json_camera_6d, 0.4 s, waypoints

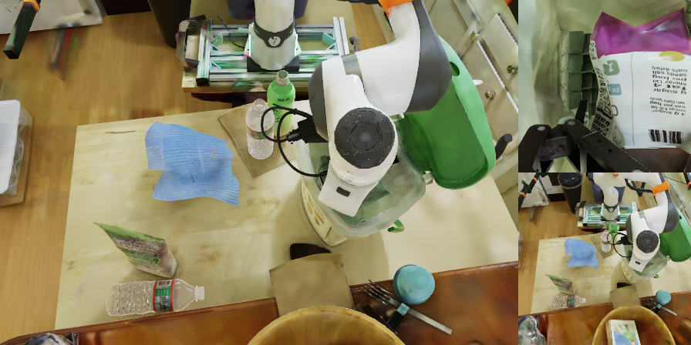R 202 5 756, 23 13 96, 93 -32 -17, 79. Camera 822, -1 -45 -89
{"arm": {"position": [0.202, 0.005, 0.756], "rotation": [-0.282, -0.939, 0.197, 0.932, -0.317, -0.175], "gripper": 0.079}}

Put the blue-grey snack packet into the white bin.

{"arm": {"position": [0.205, 0.009, 0.768], "rotation": [-0.273, -0.937, 0.216, 0.937, -0.310, -0.160], "gripper": 0.079}}
